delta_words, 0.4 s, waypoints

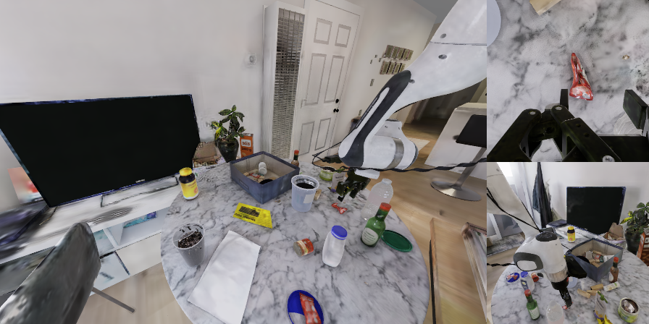R 437 451 534, -3 99 12, 96 0 28, 60. Camera 529, -1 45 89, 100 3 0

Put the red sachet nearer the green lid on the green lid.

R left 4 down 1 away 9 tipaway 1 close 1
